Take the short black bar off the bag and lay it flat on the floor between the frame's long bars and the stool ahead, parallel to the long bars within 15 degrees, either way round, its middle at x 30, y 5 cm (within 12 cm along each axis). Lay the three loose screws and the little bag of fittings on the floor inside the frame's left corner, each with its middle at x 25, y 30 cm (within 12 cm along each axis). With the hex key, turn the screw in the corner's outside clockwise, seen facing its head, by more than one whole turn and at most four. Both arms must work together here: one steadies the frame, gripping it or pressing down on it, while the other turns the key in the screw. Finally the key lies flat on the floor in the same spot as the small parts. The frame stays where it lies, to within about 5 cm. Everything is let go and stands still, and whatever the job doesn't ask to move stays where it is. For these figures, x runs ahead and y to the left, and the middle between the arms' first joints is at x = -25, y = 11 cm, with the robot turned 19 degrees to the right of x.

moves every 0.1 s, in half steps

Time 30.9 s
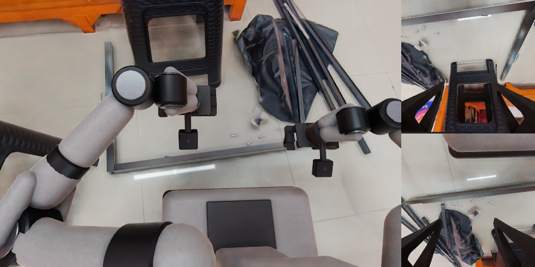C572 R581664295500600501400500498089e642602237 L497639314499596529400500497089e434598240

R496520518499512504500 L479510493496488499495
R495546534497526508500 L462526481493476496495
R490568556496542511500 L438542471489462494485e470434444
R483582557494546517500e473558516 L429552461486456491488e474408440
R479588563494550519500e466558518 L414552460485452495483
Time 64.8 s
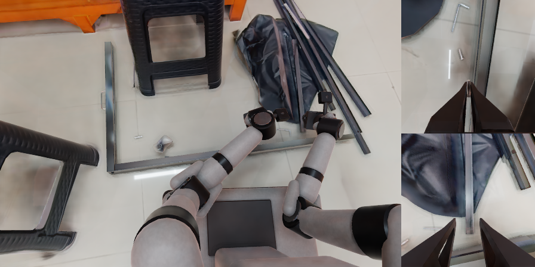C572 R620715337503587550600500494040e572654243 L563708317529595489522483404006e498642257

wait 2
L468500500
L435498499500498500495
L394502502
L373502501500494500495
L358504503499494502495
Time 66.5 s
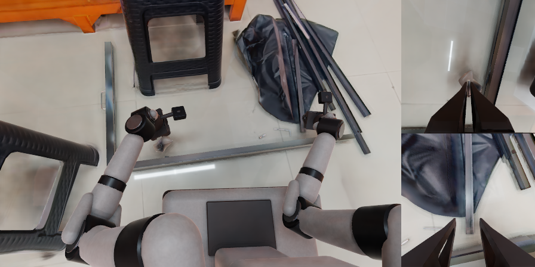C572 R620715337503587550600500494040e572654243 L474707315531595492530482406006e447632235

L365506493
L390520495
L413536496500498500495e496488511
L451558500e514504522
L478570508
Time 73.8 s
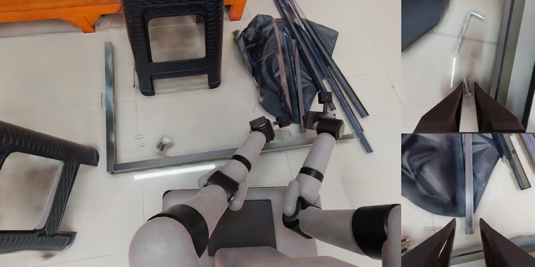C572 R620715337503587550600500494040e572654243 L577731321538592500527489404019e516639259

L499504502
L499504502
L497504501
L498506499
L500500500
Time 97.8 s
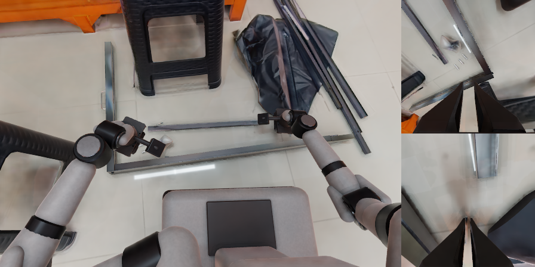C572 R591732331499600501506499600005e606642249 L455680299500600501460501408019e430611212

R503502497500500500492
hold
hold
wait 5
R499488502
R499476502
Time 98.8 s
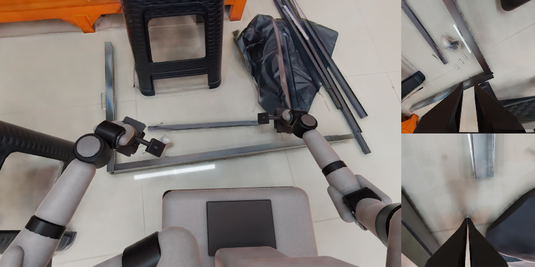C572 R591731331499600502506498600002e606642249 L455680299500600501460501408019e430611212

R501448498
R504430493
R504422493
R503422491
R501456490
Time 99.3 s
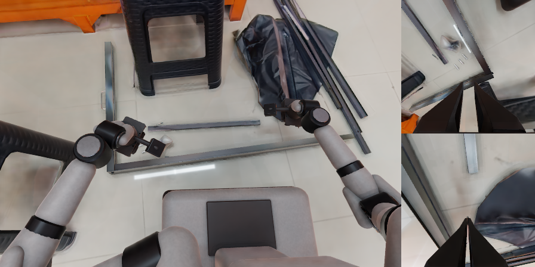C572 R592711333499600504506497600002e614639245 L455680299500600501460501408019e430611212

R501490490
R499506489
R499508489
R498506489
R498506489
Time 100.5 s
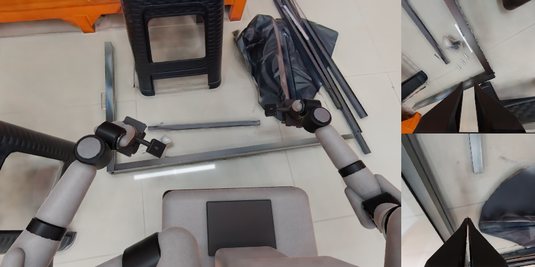C572 R590711329497600496511505599002e614638246 L457680299502600506458506410019e431613210

R402452496476520528499 L580492514535522482500
R382434506475524532499e471478556 L588490519542526482500
R372428505474526533499e469470561 L601488519547530480500
R379428503472526533499 L599488521547530480500e518534472
R381428502471528535499 L599488519545528479505e517532482
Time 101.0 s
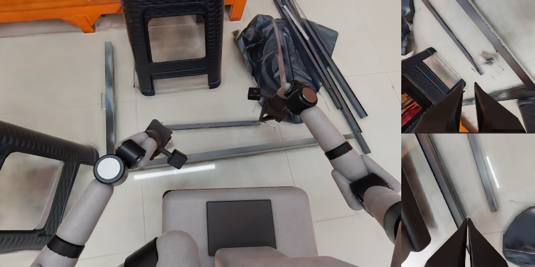C572 R561696326466590474527536589002e606635257 L480678305523589540442546432020e434620203

R374430500469528536499 L602484522546528477505
R375428502470526534499 L598476529549530479505
R372428499470526534499 L599478525549532481500
R376430498471526535499 L595476524548530482500e509520530
R379432497471526535498 L590470533550526483500e528550522
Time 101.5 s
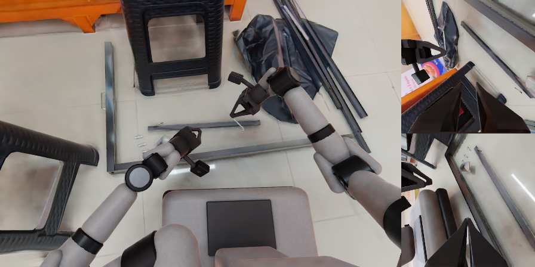C572 R531680324434566464531568567002e594631266 L507675309552560561441577474025e436624207

R399440500475522530499 L575472534544520483500
R415450501479518525498e461496514 L563474526534518486500
R453474501489510513499e482494509 L531478521520510492500
R489494507 L511486512508504496500
R499498508 L501494504
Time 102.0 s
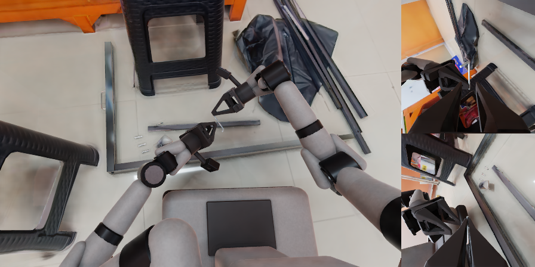C572 R516673322422550463526580554002e587631268 L517672313562543566446584495025e442633209

R501498509
R503498509
R502498507
R501498504
hold
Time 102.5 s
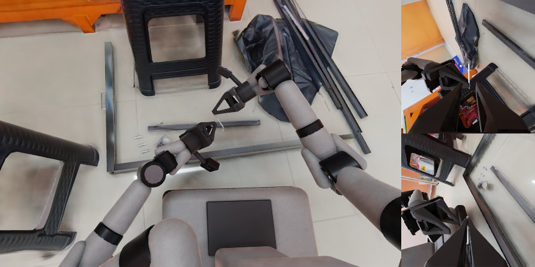C572 R517673323422551464527580554002e587631269 L517671313562543565446584496025e442633209

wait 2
L510506508
L519512513
L525512521
L527512526
L521510524
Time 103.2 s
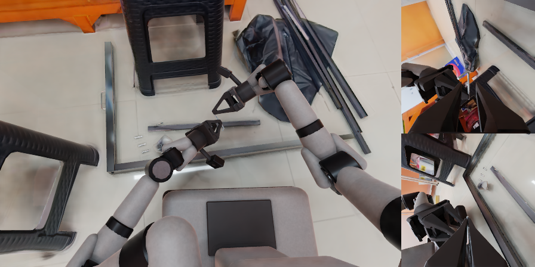C572 R517672324422551464527580554002e587631269 L522675316563542565447584497025e446638212

L516506520
L511504518
L511506512
L506504506
Le496496507
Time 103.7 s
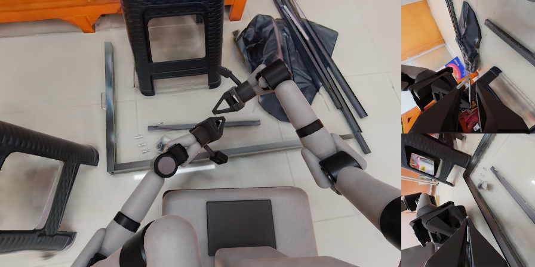C572 R517672324422551464527580554002e587631269 L525676319563542565447585497025e449641215

L499502502499498502475e494494504
L497500503500498500475
L497498503500498500489
L499496504
L499498502
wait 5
R499502497500500500526
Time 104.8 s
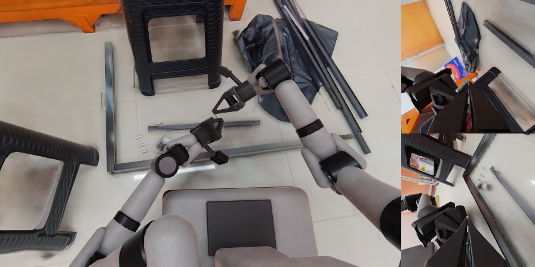C572 R517672324422551464527579555005e587631269 L525677319563543565446584496002e449640215

R499502497500500500526
R500502500500500500520
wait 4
R508496503
R513490506
R520486509 L501502484
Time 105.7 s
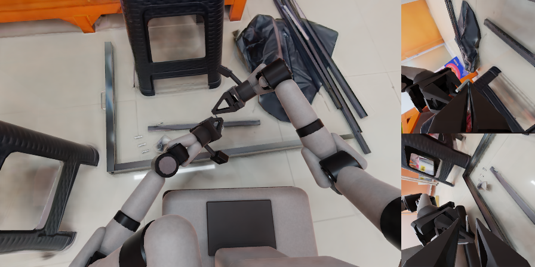C572 R517672324422551464527579555028e587631269 L525676320562543565446584496002e449640216

R528482511 L502504469
R523490506504498499500e531476508 L484516453492500510498
R515500499509494497500e532480505 L461526447487498521498
R499522483522486491500 L432532445478498533498e433416492
R480538466528480491500 L413544439469500540498e424388512
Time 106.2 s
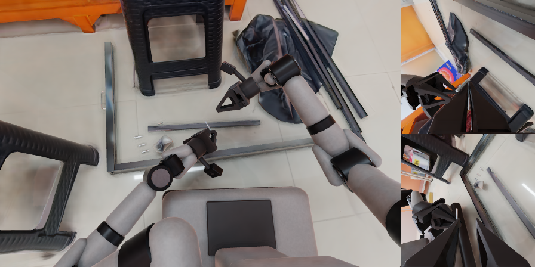C572 R519671324426558466526571565028e593628269 L517679308555558560434574488002e439628212

R462550449533474490507 L395548441467500548498
R462560445535474489507e510528472 L395546441468500550498
R462558449537474489508e511522474 L397548438466500550498
R464554450537474489505 L393544441466500550498
R462556449538474488506 L388536450468500550498
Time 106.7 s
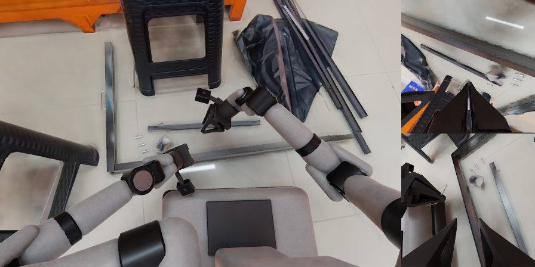C572 R508684312440575473513542590037e593634263 L491691293522590538410534472002e428598221

R460556449537474489500 L388530458473500550498
R462554451537474489506 L393534449469500549498
R462554449537474489500 L390538444467500548498
R463554454535474489505 L394534445468500546498
R462556456533476490500 L395534448469498547498
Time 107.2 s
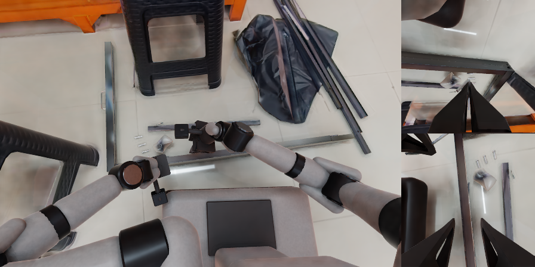C572 R499697301452587487495512599044e592638259 L466698282485598515405490469002e428590224

R472562470523484493500 L400538447469498547498
R480568477514488496500 L407542445469498542498
R494564487505494497500 L430546464476498532498
R497556491 L446550484483498524498e517582482
R497530497 L478550501492498510498e521568494
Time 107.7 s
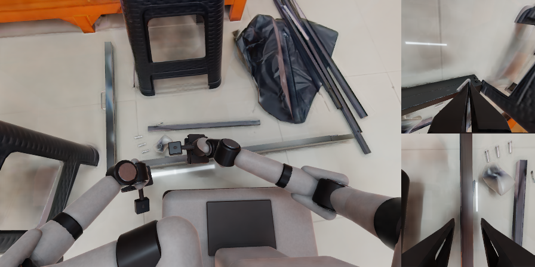C572 R495713296457590493486501599045e587642256 L444711270451587491416451476002e430608218

R499510497 L492538523
L496510537506500500498
R499498504 L496504511
R499498504
R499498504 L497498501
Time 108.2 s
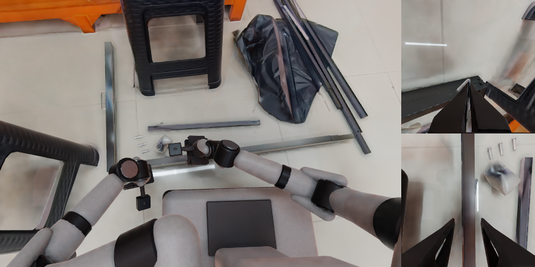C572 R495714295457590493486501599045e587642255 L444714273452587492416451475002e432614218

L496498501
L496498501
hold
R499510502 L485508493
R499520502 L475516487
R501532503 L459524478
R502540494 L456532468
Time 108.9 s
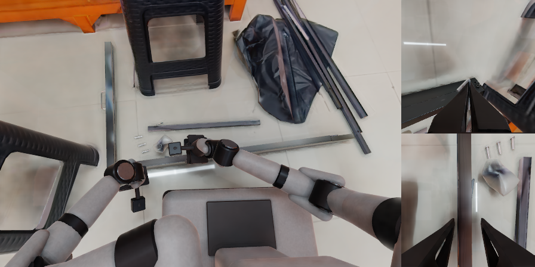C572 R494716297456590494486500599045e586643255 L439716272451587492416451476002e432613218

R502538494 L453534465
R499536496 L453532469
R499532497 L460530476
R499528496 L465528480
R499514497 L479522493
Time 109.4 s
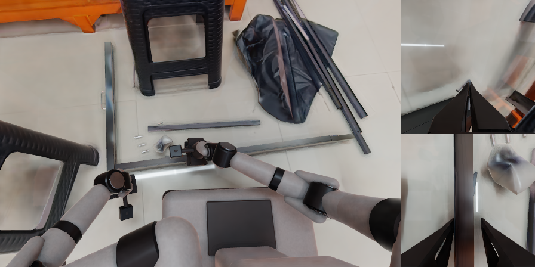C572 R494724297456590494486500599045e583644254 L428723266450586492417450476002e431613216

R501506498 L489516502
R500502500500500500460 L501512511
R501502498500500500460 L500508513
R502502501500500500470 L500502513
R502502501500500500473 L498500506
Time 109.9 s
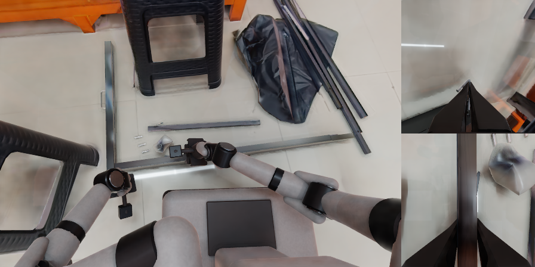C572 R494725296456590494486500599028e582644253 L427726266450586491417450476002e433617216

R502502501501500498473
R502502501500500500473
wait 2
L503496503
L507492504
L504496506
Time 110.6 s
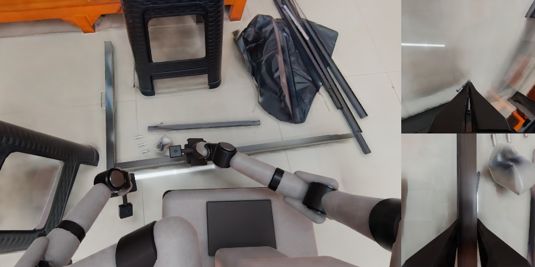C572 R494725296456589494486500599028e582644253 L427725267451587492417451476002e433617216

L503498505
L500498506
hold
L497500503
L497500503
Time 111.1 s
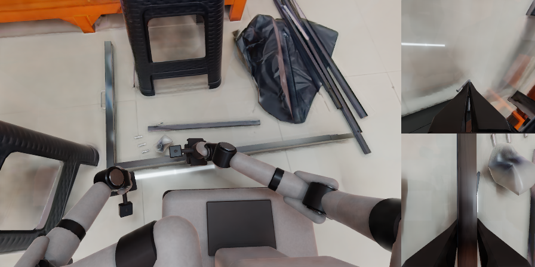C572 R494725296456589494486500599028e582644253 L427725268451587492416451476002e433617216

L499500504
L499500504
L498498506
L496498505
L496498505
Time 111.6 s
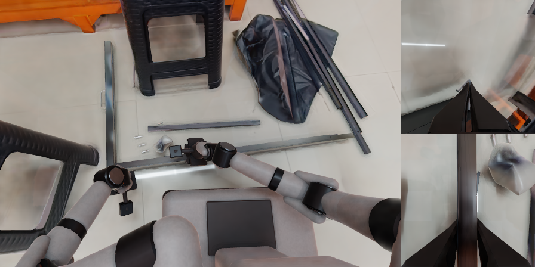C572 R494725296456589494486500599028e582644253 L427725269452587492416451475002e433618216

L497500503
L498500506
L498498506
L496498505
L497500503
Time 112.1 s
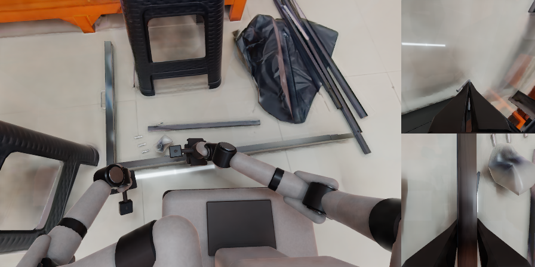C572 R494725296456589494486500599028e582644253 L427725269452587492416451475002e434618216

L496500505
L496500505
L496498505
L497498503
L496498505
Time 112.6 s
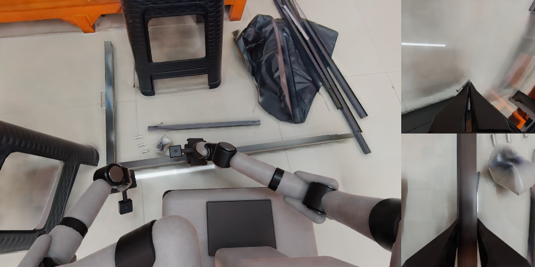C572 R494725296456589494486500599028e582644253 L427726270452587492416451475002e434619217

L498498506
L498498506
L498498506
L500500500
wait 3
L499502497
L497504497
L496504499
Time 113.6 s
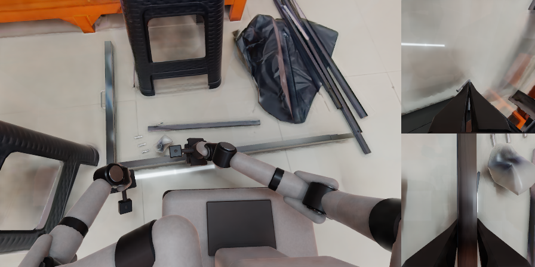C572 R494725296456589494486500599028e582644253 L427726270451587492417450476002e434620217

hold
hold
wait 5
L502502501
L503502503
L503502503
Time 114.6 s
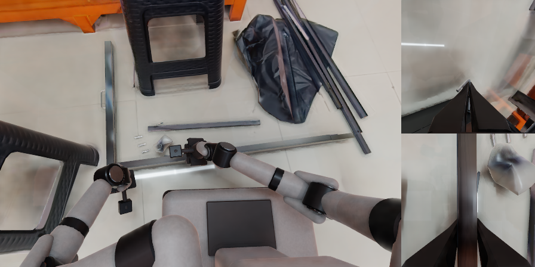C572 R494725296456589494486500599028e582644253 L426726270451587491417450475002e434620216

hold
hold
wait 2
L497496503
L494492504
L495492503
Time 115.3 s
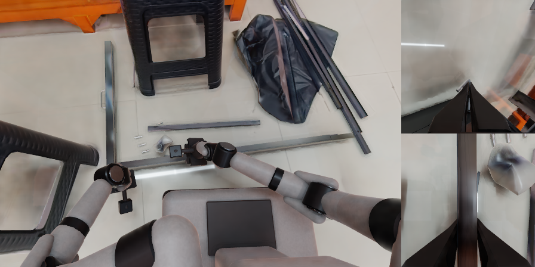C572 R494725296456589494486500599028e582644253 L426726270451587491417450476002e434620217

L499494504
L501496504
L503498505
L503498505
L501498504
L501498504
L501498504
L499498504
hold
hold
L500498500
L500500500
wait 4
L503500499
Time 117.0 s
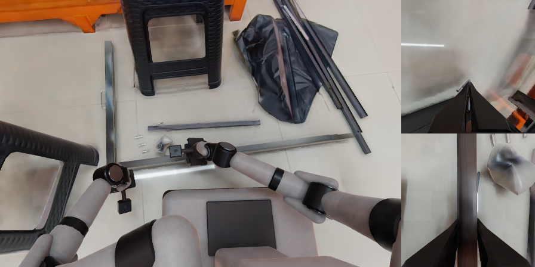C572 R494725297456589494486500599028e582644253 L426726270451587491417450476002e434620217

L503502497
hold
hold
L501502496
L503502497
L501502496
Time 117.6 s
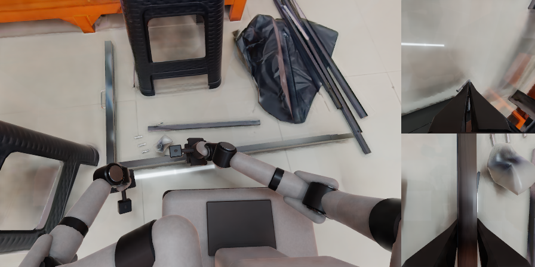C572 R494725297456589494486500599028e582644253 L426726270451587492417450476002e434620217

hold
hold
hold
L503504499
L501506498
L499504497
L497504495
L497502495
L497502495
L497502495
L497502497
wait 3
L500502500
L501504503
L501502503
L501500504
L501498504
L501498504
L501498504
L501498504
L501498504
L501498504
L502500494
L503500486504502501498
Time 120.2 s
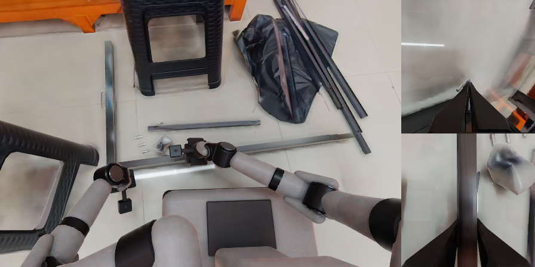C572 R494725297456589494486500599028e582644253 L426726270450586492417450475002e434620216

L505502479
L504504470502504501498
L499504478
L500502487
L499502497
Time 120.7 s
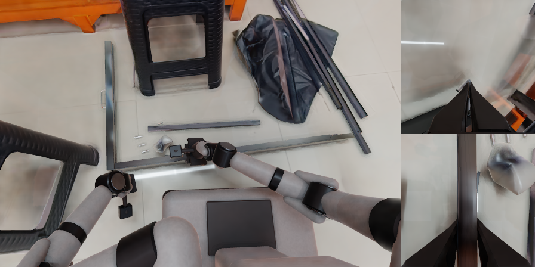C572 R494725297456589494486500599028e582644253 L427727267450586495417450476002e433617215

L499502502
hold
hold
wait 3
L502494501
L504490501
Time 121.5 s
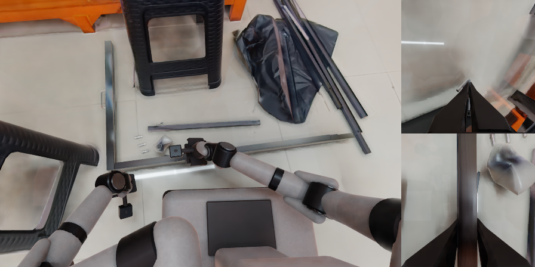C572 R494725297456589494486500599028e582644253 L427727267450586495417450476002e433618215

L508490503
L506494502
L503496503
L503498503
L501500503
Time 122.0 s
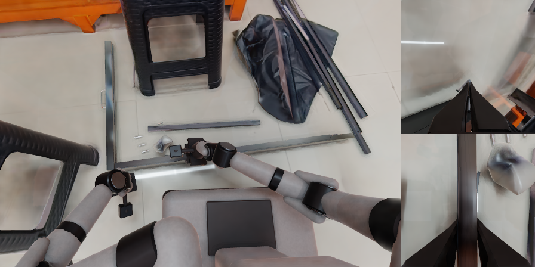C572 R494725297456589494486500599028e582644253 L427725268450586495417450476002e433617215

L501500503
hold
L501500503
L501500503
L501500504
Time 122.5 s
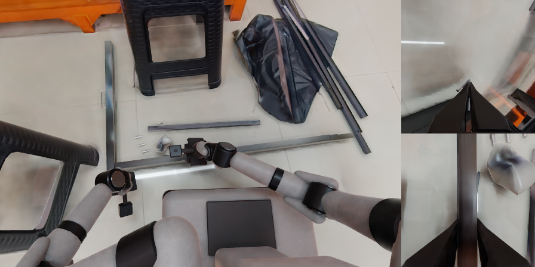C572 R494725297456589494486500599028e582644253 L427725269450586495417450476002e433617215

L501500504
L499500502
L499500502
L499500504
L498500506
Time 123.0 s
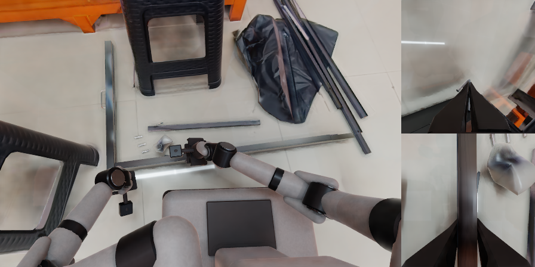C572 R494725297456589494486500599028e582644253 L427726269450587495416451476002e433618216

L498500506
L499500504
L499500504
L497500503
L499500504
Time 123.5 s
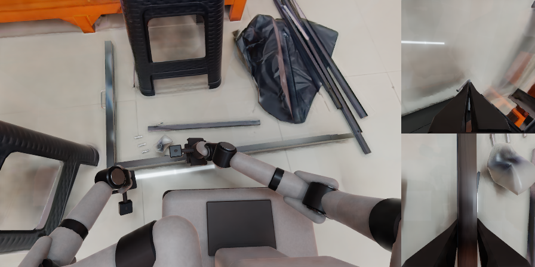C572 R494725297456589494486500599028e582644253 L427726270450587495416451476002e434619216

L501500504
L499500504
L497498503
L499498504
L499498504
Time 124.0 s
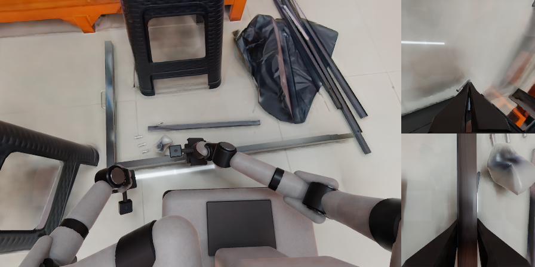C572 R494725297456589494486500599028e582644253 L427726270450587494416451476002e434619216

L500500500
hold
hold
hold
L498502499
L494504498
L496502501
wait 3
L499502502
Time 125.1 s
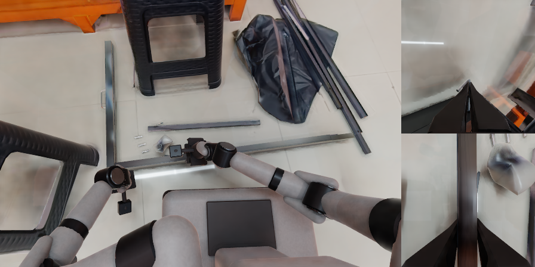C572 R494725297456589494486500599028e582644253 L426726270449586495417450476002e434619216

L499504502
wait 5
L500500500
hold
hold
hold
hold
L501500498
hold
L501502496
hold
hold
hold
hold
L499502496
L499502496
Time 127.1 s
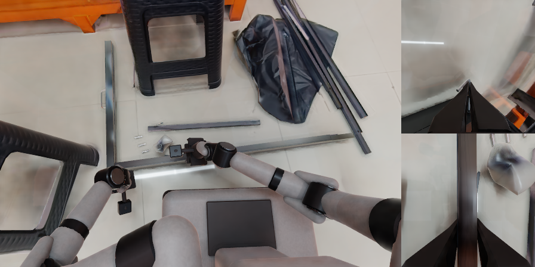C572 R494725297456589494486500599028e582644253 L426727270450586495417450476002e434620216

L501502496
L501502496
L501502496
L503502497
L503502497
L501502496
hold
L503500499
L504498499
L504498501
hold
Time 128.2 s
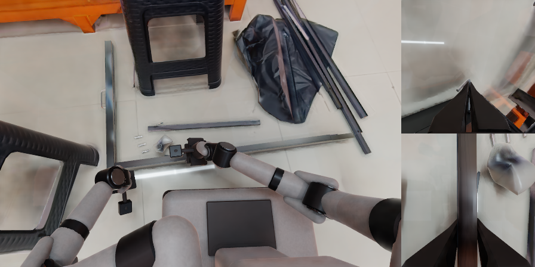C572 R494725297456589494486500599028e582644253 L426727270450586495417450476002e434620216

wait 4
L499496502
L497494501
L497496501
hold
hold
hold
L497498501
L497498503
L497498503
L499500504
